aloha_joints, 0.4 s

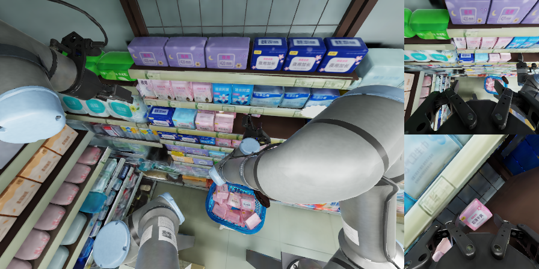R joints -42 -127 -116 -117 -34 226, 654 -108 69, 99 -14 0, -10 -68 -73, 87. L joints -46 -54 -111 -84 71 40, 375 360 427, 47 -1 -88, -1 -100 0, 88. Camera 73 -4 764, 52 19 -83, 20 -98 -10
[-0.802, -0.941, -1.937, -1.469, 1.231, 0.695, 1.00, -0.735, -2.214, -2.023, -2.042, -0.589, 3.939, 0.99]

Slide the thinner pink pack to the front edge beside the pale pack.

[-0.802, -0.941, -1.937, -1.469, 1.231, 0.695, 1.00, -0.763, -2.221, -2.007, -2.052, -0.606, 3.939, 1.00]
